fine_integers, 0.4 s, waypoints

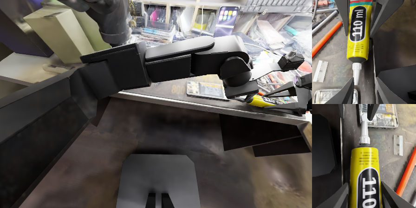R 405 -342 31, 30 53 -80, 95 -22 22, 40. L 412 -249 54, -11 -67 -73, -98 17 -1, 28. Base. Camera 219 25 324, 51 0 -86, 2 -100 0
40506,-34243,3148,-21207,-18109,-8853,3978,41229,-24907,5445,16033,-19179,6366,2784,0,0,0

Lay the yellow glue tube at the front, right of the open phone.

40531,-34303,2811,-21222,-18138,-8829,0,41226,-24932,5550,16022,-19151,6363,2723,0,0,5
